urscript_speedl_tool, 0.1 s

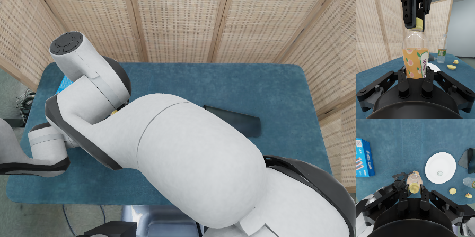R -220 632 275, 0 100 -1, 98 0 -19, 32. L -220 749 275, 94 5 34, 34 0 -94, 48. Camera 844, 1 93 36, 100 -1 0

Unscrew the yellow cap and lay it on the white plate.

speedl(in_tool([0.000, 0.004, -0.004, -0.01, -0.04, -0.01]), a=5) # right
rq_move(255) # right
speedl(in_tool([0.000, 0.000, 0.000, 0.00, 0.00, 0.00]), a=5) # left
rq_move(231) # left
